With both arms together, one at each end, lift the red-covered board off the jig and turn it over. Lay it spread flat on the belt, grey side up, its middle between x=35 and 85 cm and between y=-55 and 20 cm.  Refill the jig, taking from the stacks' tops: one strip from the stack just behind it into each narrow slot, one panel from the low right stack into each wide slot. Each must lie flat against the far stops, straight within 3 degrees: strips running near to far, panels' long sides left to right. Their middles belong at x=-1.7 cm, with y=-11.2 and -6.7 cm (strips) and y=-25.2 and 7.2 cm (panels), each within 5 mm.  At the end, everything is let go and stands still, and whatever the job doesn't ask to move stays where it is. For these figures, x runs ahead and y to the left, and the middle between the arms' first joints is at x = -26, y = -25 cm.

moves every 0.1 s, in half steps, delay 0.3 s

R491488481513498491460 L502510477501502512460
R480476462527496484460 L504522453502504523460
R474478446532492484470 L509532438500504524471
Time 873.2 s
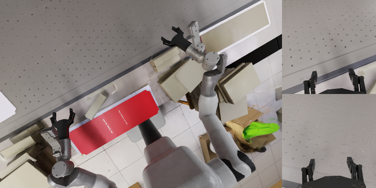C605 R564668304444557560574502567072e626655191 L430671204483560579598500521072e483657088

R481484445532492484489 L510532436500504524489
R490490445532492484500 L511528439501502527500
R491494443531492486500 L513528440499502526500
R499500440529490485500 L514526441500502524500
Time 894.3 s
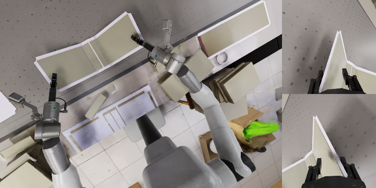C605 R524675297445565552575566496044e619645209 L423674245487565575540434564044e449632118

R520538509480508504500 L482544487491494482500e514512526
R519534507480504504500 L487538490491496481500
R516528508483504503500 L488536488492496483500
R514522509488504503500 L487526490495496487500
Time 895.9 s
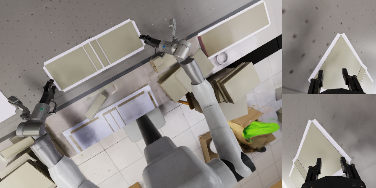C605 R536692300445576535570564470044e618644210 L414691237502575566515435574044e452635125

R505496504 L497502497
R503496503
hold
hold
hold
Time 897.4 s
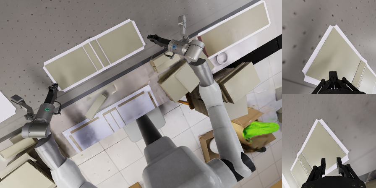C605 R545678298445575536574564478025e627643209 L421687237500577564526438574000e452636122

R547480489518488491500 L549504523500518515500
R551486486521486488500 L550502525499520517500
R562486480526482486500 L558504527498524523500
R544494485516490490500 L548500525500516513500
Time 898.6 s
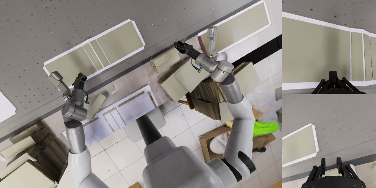C605 R578664290451565558587539530025e662630191 L452690251492579561577465554000e458640132

R561512460527494480500 L573508534497526525500
R561512458526496481500 L570510535497526525500
R558510456528496482500 L567516531497526525500
R558510456529496480500 L565518530497526525500
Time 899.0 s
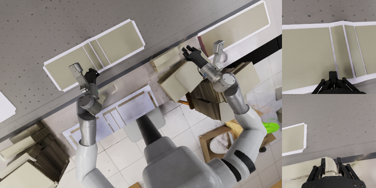C605 R590664285456556570589517543025e671624176 L465692258488578562591483539000e463640139

R556508455527498480500 L543522518498516514500
R556506455527500480500 L517520506498506504500
R534508470514500489500 L497512501
R529510471510500489500 L502508501
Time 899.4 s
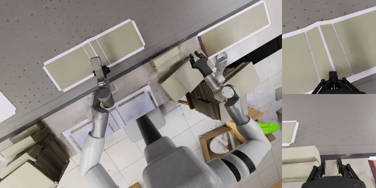C605 R602663278460543581588494547025e675620160 L478695264486577563597499523000e467639146

R532498473518498484500 L504510502e509508500
R533504471515500487500e493492453 L504512502e510510498
R522504481508502493500e492500470 L503512497
R516502485507502494500 L503510497
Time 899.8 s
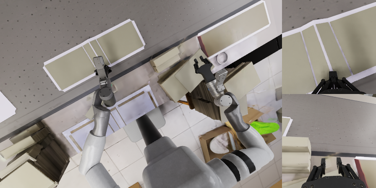C605 R609663272464535586586477545025e675616150 L478697264486576563598500522000e467640147

R516500485510500493500 L503508497
R517504483508500493500 L503508497
R516506485505502494500 L503508497
R513504486504502495500 L503508499
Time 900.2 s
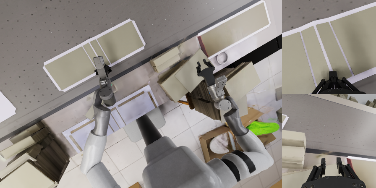C605 R613662269466530589584468543025e675615144 L478698264486576563598500522000e468641147

R512502488504500495500 L503508499
R511502490504500495500 L503508497
R511502490505500494500 L503506499
R508504493 L503504499
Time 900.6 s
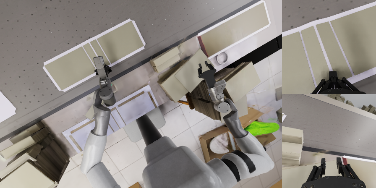C605 R616662266468527591583462541025e674613141 L478699264486576563598500522000e469641147

R504506495
R503504497
R503504497
R503504497
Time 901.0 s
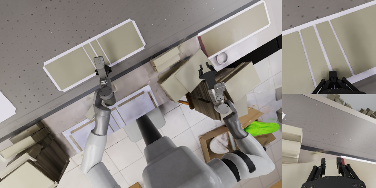C605 R617662265468525591582459540025e674613139 L478700264486577563598500522000e469641147

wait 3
R519498482511502490500 L501476503499506502540
R537494462524502478500 L499450506496512505540
R547502451524504476500 L494454513494522513540
R547504451523504475500e469502439 L493474515492530516523
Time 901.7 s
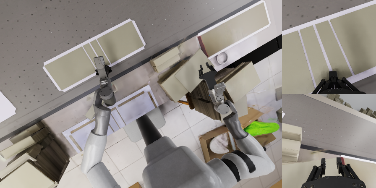C605 R618662264469523592581456539025e673612138 L479699264487577562598501520005e468640147

R544504452522506473500e463508437 L489492504489530519510
R546502453522508473500 L485490500489528519500
R540506452520506472500 L486488491489530519500
R540512452519506469500e462510454 L485488484489530519500
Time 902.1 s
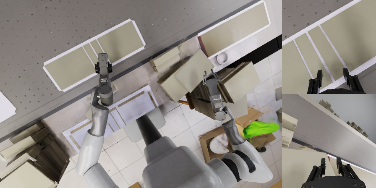C605 R627661255473511596571435527025e669611128 L480695265492580559600509502050e465634150

R535516452517506468500e456516453 L484484473491532515500
R536518455516508470500 L483478466492534512500
R528524458514506469500 L474472451491534509500
R523530460511506467500 L476466443492534503500e444426465
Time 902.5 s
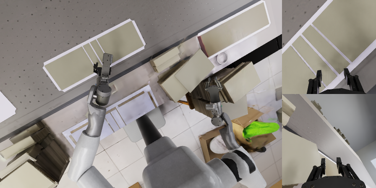C605 R634662245478501597554417514025e663611119 L479694262495584553596520478051e460625152

R515520476505506480500 L479472464497520503500e462444473
R510522483502504486500e474516484 L478474461497514501500
R507526479506502478500e472520485 L492472446495520496500
R514530475506504477500 L480468438495520496500
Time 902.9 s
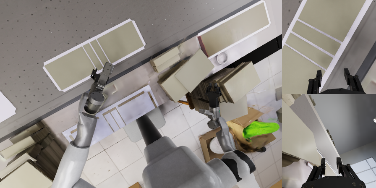C605 R639667236481497598534406504025e657614113 L476690251504588548587520455051e450614146

R510538478502504477500 L490470436494516495500
R507546481500504476500 L495474434491512496500
R505546480502504477500 L497476435491510496500
R503528488501502487500 L495482463496506498500
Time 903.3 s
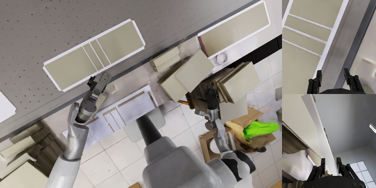C605 R641672232482497598519402500025e653616111 L475686239513590542581515443051e444606139

R498518510499502493500 L501488461493502501500
R494518526501502489500 L512488442488500501500
R492520532501500489500 L512488437488500501500
R496512522501500494500e513514519 L507490461493500501500
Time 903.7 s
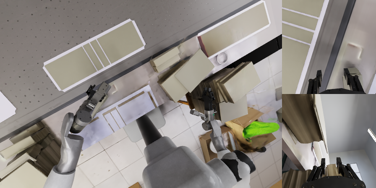C605 R641680229483499599506400500025e651620111 L475683227518592535577509437051e440602131

R497502516e513506515 L508494468493498501500
R497500512 L511496467492496503500
R499498513 L509496471492498503500
R499498511 L508498477493498501500e499482502
